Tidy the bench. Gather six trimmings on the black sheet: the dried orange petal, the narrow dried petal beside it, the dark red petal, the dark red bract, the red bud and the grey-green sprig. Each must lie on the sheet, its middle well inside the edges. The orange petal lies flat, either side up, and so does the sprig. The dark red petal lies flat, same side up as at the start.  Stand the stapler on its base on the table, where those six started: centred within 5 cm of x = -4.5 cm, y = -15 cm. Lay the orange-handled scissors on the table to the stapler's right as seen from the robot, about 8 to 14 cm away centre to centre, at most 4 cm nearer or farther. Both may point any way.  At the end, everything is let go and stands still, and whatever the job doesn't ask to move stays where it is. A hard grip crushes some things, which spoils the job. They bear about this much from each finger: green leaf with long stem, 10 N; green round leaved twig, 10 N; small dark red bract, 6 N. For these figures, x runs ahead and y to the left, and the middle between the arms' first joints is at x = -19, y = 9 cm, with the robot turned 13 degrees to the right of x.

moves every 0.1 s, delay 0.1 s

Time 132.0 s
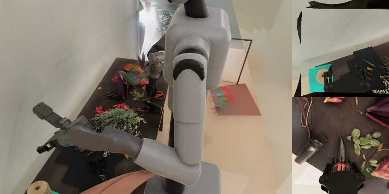C539 R507708509488599491444500583035e559588555 L409659378430560539548499588073e529644343

R505465509502490499500
R507462511502487498500
R508465514502488498500
R507468513502489499500
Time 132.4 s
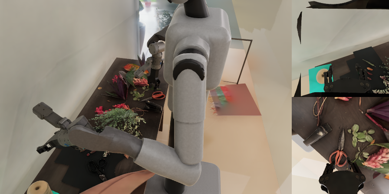C539 R510696513492599492433501574035e566581555 L409659378430560539548499588073e529644343

R507475512502491499500
R506480510501493500500
R503489505500497500500
R500496501
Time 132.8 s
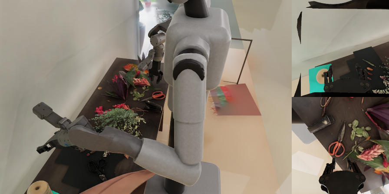C539 R514688518495600493424500565035e573575554 L409659378430560539548499588073e529644343

hold
hold
hold
hold
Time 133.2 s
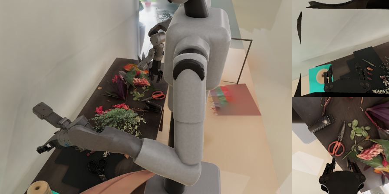C539 R513687518495600493424500565035e574574554 L409659378430560539548499588073e529644343

hold
hold
hold
hold
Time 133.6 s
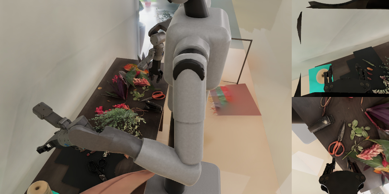C539 R513687518495600493424500565035e574574554 L409659378430560539548499588073e529644343

hold
hold
hold
hold
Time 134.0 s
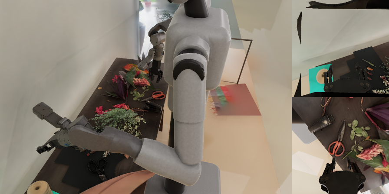C539 R513687518495600493424500565035e574574554 L409659378430560539548499588073e529644343

done
